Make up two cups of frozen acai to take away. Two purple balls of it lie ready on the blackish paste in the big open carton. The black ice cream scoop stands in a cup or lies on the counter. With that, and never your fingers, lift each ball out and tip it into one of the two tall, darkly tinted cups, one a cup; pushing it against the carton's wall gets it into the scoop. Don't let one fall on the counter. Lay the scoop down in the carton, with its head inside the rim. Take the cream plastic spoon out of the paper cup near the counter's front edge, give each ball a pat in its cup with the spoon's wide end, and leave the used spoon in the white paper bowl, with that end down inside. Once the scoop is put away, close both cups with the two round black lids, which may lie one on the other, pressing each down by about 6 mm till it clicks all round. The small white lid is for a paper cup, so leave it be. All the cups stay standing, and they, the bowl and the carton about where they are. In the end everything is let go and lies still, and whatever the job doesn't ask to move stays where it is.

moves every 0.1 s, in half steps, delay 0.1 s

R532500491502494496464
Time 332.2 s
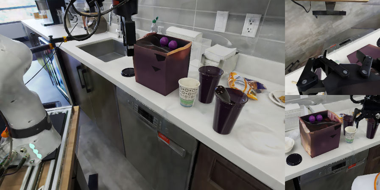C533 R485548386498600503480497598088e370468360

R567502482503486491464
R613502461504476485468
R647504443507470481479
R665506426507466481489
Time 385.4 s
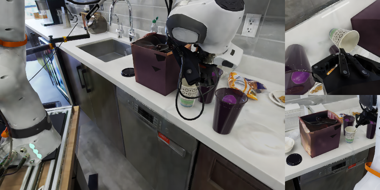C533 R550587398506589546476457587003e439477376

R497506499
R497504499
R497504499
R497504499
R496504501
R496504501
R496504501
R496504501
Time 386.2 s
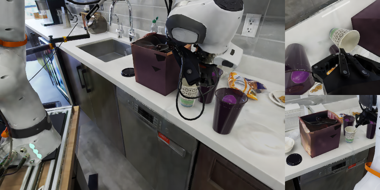C533 R550587398507589546475457587003e439477376

R494504499
R494504499
R494504499
R494504499
R494504499
R494504499
R494504499
R494504499
R494504499
R494504499
R496504501
R498478494
R504452488
R505418482
R508384480
R507352481
R506336484
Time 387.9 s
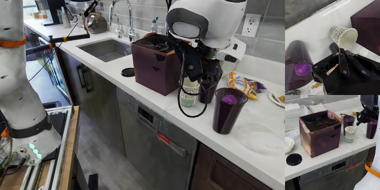C533 R552578396508589546474458587003e436475375

R503332483500500507497
R502336482500500507497
R505354475496502505497
R506370469492504503497
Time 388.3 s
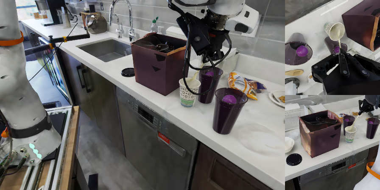C533 R553559396508588547474456586003e432472372

R514386450484506498497
R521394431478508493497
R530406408472510487497
R539416392467512483497
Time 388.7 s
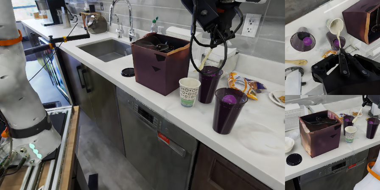C533 R556544389514591540473465590003e429471370

R546434385467514479497
R550448385466516477498
R548466396468516478497
R542478405471514481498
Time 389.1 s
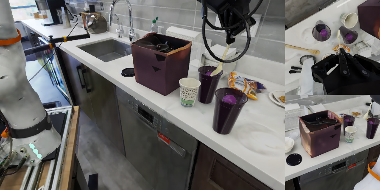C533 R564539373527593524474483595003e427470368

R530490422476512485497
R523498434479512487497
R514494452487510492498
R507490467492508496497
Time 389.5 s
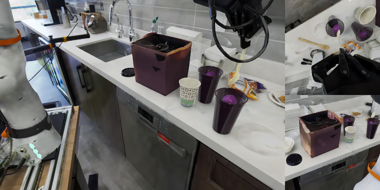C533 R568540366535593514476494597003e427470368

R502482474494508499498
R500480478496506501498
R500478478496506501497
R500478478497506499498
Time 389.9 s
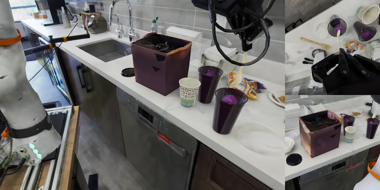C533 R568541364536593512477496597003e427470368

R501478483497506499498
R501480490
R501486497
R500494500
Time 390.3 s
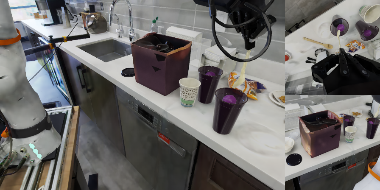C533 R569538362537592510479497598003e426470368

hold
R498504504
R498504504
R497502502
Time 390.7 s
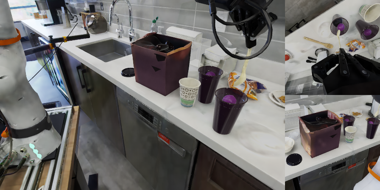C533 R569538362537592510479497598003e426470367

R500502500
hold
hold
hold
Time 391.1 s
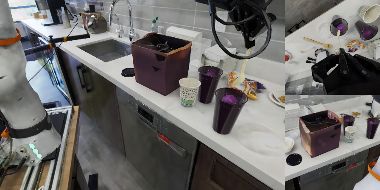C533 R568538362536593511479497598002e426470367

hold
R509520513
R515538526
R519552533
R522554533
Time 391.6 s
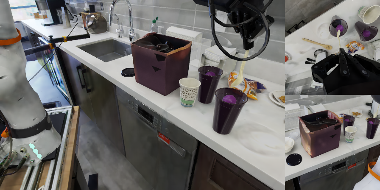C533 R568541365534593510479497598002e428470368

R521542524
R517534515503502493498
R512528511503502493498
R508520509506502494498
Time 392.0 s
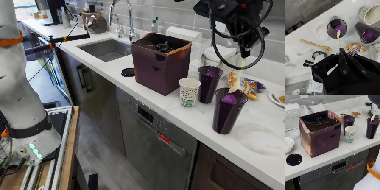C533 R570547367533594509478499598002e431472370

R506520508506502494498
R504522507506502494498
R503522505504502492498
R502524506504500492498
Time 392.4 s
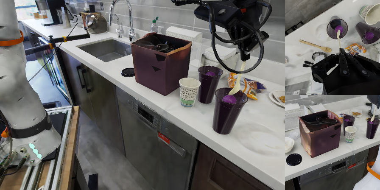C533 R571550367534594509479499598002e432472371

R502528506506500494498
R499532506506500494498
R498532504504500495498
R496530501
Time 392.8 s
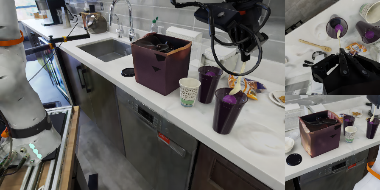C533 R572550368535593509480498598002e432472371

R496530501
R494528499
R494528499
R494526499
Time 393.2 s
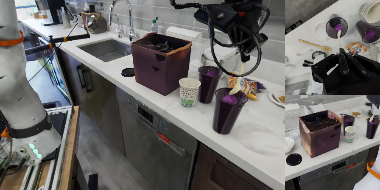C533 R572551369535593510480498598002e432472371

R493524497
R492520496
R492520496
R492520496
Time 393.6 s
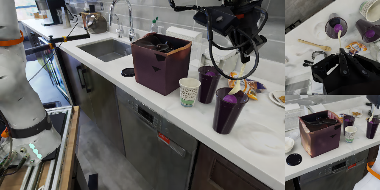C533 R572551369537593510481497598002e432472371

R492520496
R492520496
R491520497
R491520497
R491518497
R491518497
R491518497
R491492497
R491464497
R492438498
R491412501
R491406526
R489414548
R487428588503500501498
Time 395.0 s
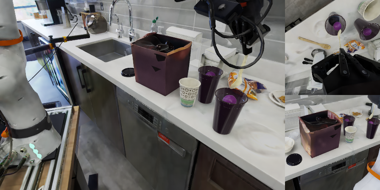C533 R572543371537592511479497598002e430471371

R484440621
R482456642
R481468648503502501498
R481482633
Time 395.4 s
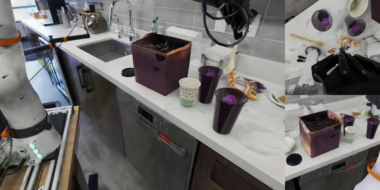C533 R571538388537592513478495597002e428471372

R486490615
R491492588
R498494569
R505490540
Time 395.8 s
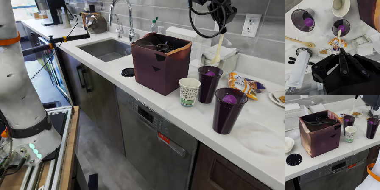C533 R567540408535592515478493597002e428471375

R508486519499504496498
R511482505499504496498
R510480501499504496498
R510480501499504496498
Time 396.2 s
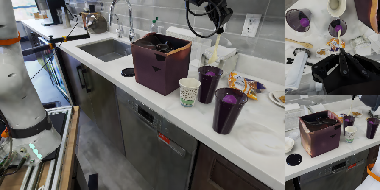C533 R567541410535593515478493597002e428471376

R510480501499504496498
R507482500
R506486501
R503492501
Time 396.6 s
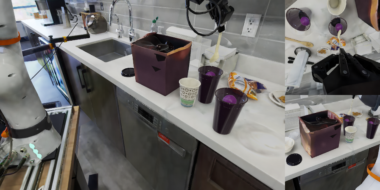C533 R568538410537592514479493598002e428471376

hold
hold
hold
hold
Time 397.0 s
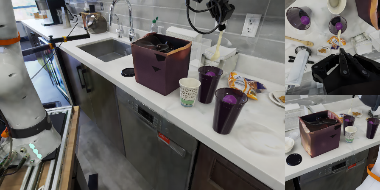C533 R568538410537592514480494598002e428471377

R503522505
R509540511
R509538511
R511544512
R509542513
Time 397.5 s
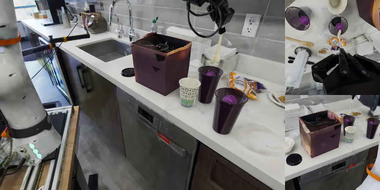C533 R570542411537592512479495598002e430472378

R505532511
R501530509
R498528508
R496522508
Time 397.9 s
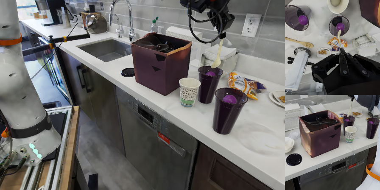C533 R571546411537592511480496598002e431473379

R496524508
R494524509506498498498
R493524507506498498498
R491526508507498500498
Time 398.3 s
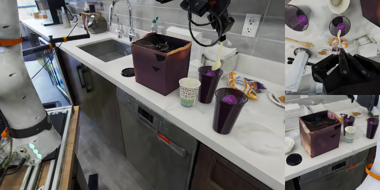C533 R571549411538592511480497598002e432474380

R491528508506498501498
R492526510506498501498
R494522509507498500498
R494516509507498500498
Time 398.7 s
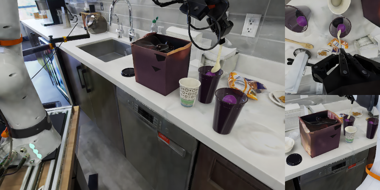C533 R571551411538592511480497598002e432474380

R491516508506498501498
R491516508506498501498
R491516508506498501498
R491516508506498501498
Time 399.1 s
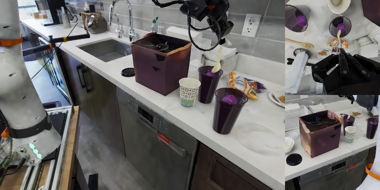C533 R572551411538592511480496598002e432474380

R490514507506498501498
R488514503
R487512502
R486512500
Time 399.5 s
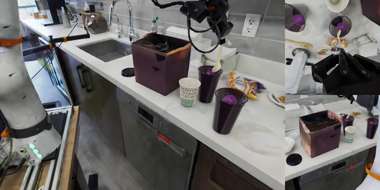C533 R572551412539591514480494598002e432474380

R487512499
R487512499
R487512499
R487512499
R488512501
R490512499
R490512499
R490512499
R489512498
R489512498
R489512498
R489484498
R489454498
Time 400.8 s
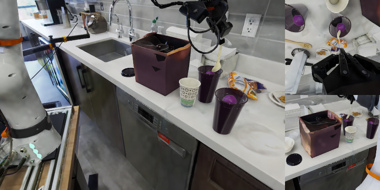C533 R572551412539591514480494598002e431473379

R487424502
R486394504
R469372523499498496498
R452364539498500489498
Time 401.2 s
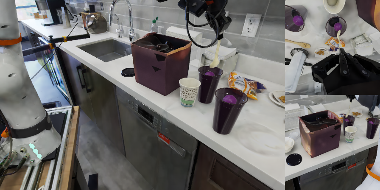C533 R569545414538591516478492597002e429472378

R426366562497500485498
R404374576498502482498
R388388584499502481498
R382398583501502480498
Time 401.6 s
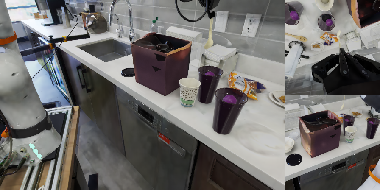C533 R558526428545588517475494597002e419468374

R382410586502504477498
R385420587502504474498
R385432591502504474498
R386440593504504473498
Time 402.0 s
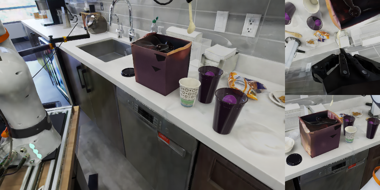C533 R542516443552584518473496596002e408465369

R387448594505504475498
R390452595507504474498
R393460595507504474498
R394466597507504474498
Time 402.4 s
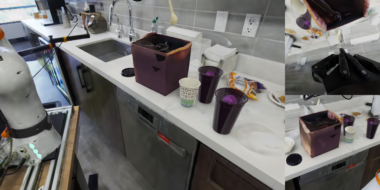C533 R523512461560578520471498596002e399464367

R398478599507504474498
R402484602507504474498
R407500603507504474498
R413510604508504473498
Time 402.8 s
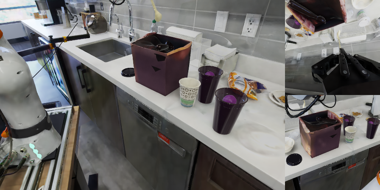C533 R502513482568570522469501595002e394464368

R424536599508504473498
R436556595509504474498
R456582585509504474498
R467596577509504474498
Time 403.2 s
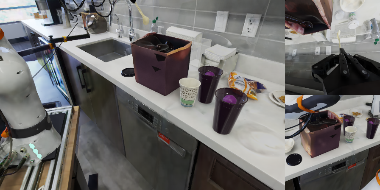C533 R487523496575562524467503594002e394464372

R483610564509504474498
R492618556511506476498
R501622548511506476498
R506622544512504475498
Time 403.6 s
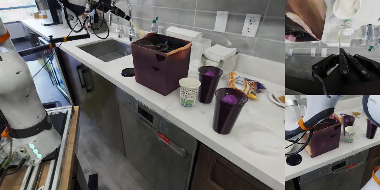C533 R479545504580554526466506594002e401466381

R509610542513504477498
R511598541513504477498
R511570538513504479498
R513548537512504482498
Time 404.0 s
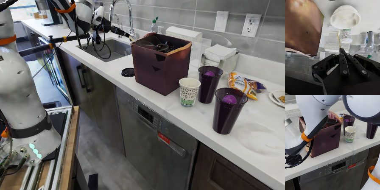C533 R476567507584547526466509594002e410470392

R518512534512504485498
R523484531513504487498
R527464530514504488498
R529456529514504488498
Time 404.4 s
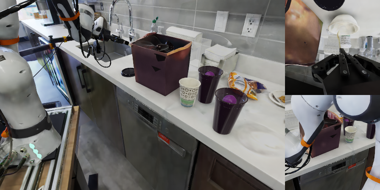C533 R475577508585545526466510594002e414473397

R529456529512504489498
R528458527512504489498
R523468523509502492498
R516484516507502496498
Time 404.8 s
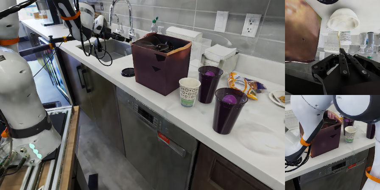C533 R477572510587541527467507594002e414473397

R508496509
R504502502
hold
hold
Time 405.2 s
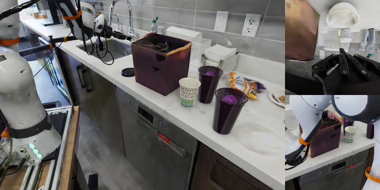C533 R479571511588539527468505595002e415474398

hold
hold
R502528503
R504556507
R507580510
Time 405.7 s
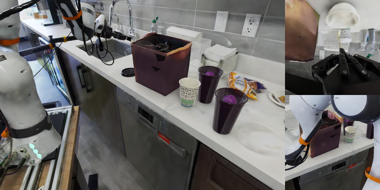C533 R479572512588539528468505595002e416474399

R509594513
R507584514
R507568514
R505552511
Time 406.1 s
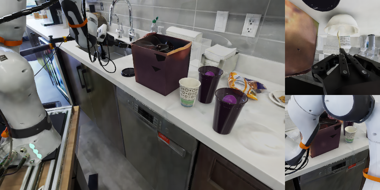C533 R480585512588539528468506594002e420479405

R504540509
R502526506
R501514504
R501504504500500500525
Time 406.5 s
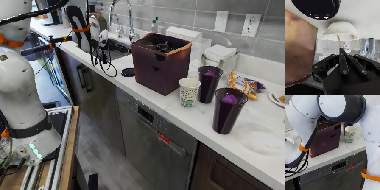C533 R480591513588539527468506594002e423482409

R501500502500500500525
R501498502500500500522
R500500500500500500512
hold
